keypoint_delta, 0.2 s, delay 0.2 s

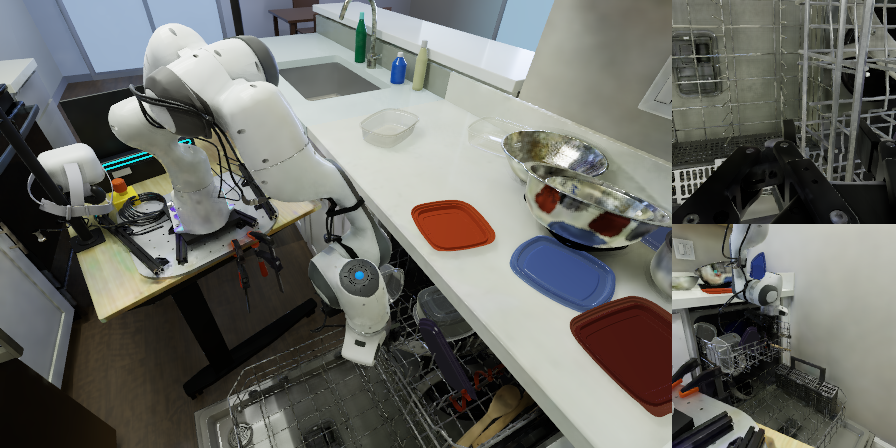R 101 760 380, 18 98 10, 89 -21 41, 46. Camera 517, 0 66 75, 100 0 0

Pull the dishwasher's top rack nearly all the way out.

R413499459505500501496501498
